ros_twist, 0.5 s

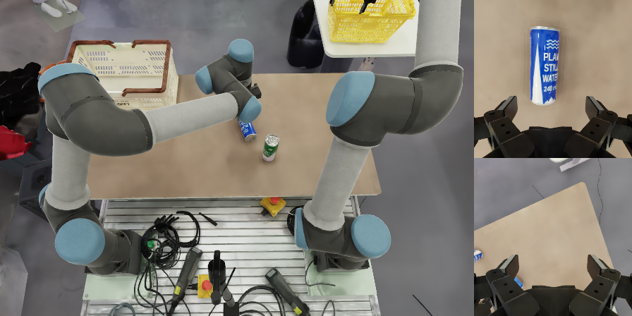R 678 -393 423, -1 1 -100, -40 -92 0, 85. L 517 -54 117, 0 0 -100, -33 95 -1, 85. Camera -149 -22 1045, 43 -1 -90, -2 -100 1

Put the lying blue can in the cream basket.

right_twist: {linear: {x: 0.000, y: 0.000, z: 0.000}, angular: {x: 0.00, y: 0.00, z: 0.00}}
right_gripper: {position: 0.085}
left_twist: {linear: {x: -0.002, y: -0.002, z: -0.002}, angular: {x: 0.01, y: 0.00, z: -0.01}}
left_gripper: {position: 0.085}
